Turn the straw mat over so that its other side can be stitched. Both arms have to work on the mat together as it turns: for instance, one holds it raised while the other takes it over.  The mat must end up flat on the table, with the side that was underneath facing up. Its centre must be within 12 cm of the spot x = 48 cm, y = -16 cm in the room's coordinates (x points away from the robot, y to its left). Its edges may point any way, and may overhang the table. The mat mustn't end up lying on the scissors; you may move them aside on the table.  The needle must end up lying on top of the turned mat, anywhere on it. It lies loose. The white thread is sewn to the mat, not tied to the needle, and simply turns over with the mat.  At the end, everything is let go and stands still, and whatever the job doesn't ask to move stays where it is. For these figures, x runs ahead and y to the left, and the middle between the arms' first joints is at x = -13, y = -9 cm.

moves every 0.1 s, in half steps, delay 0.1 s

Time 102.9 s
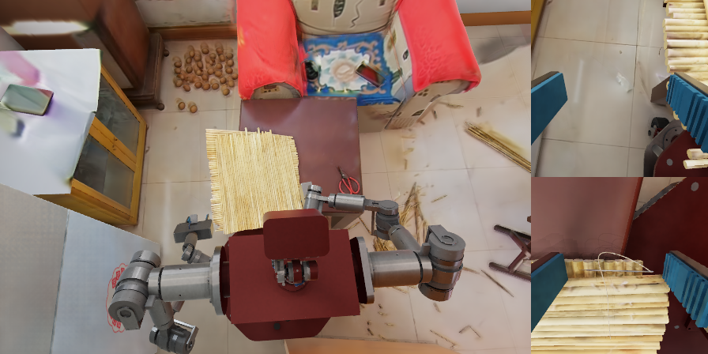C571 R542850331500600500518500402073e597753306 L424842320492582557599500514074e420762214

R500508500
R498508500
R496510498
R496510498
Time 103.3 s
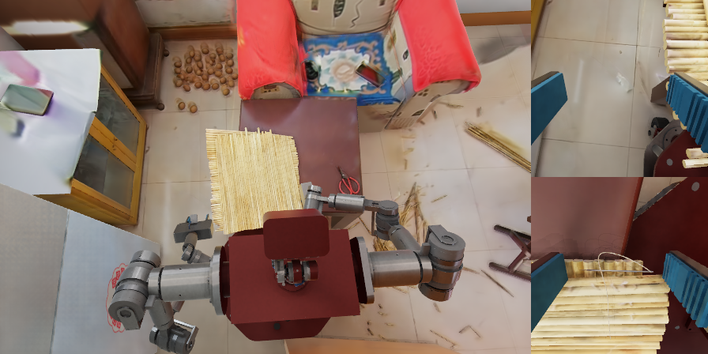C571 R542850331500600501518501402073e597753306 L424842320492582557599500514074e420762214

R496510500
R496510500
R496510500
R498510500
R498510500
R496510500
R496510500
R496510500
R498510500
R498510500
R496510500
R496510500
R498510500
R498510500500498500477
R498510500500498500477
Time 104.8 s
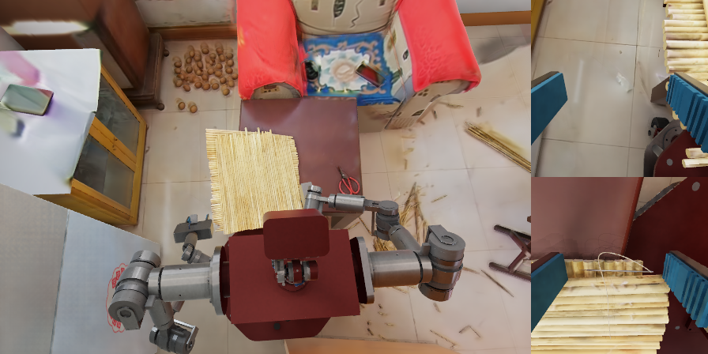C571 R542850331500600501518501402066e597753306 L424842320492582557599500514074e420762214

R500500500500500500490
R500500500
hold
hold
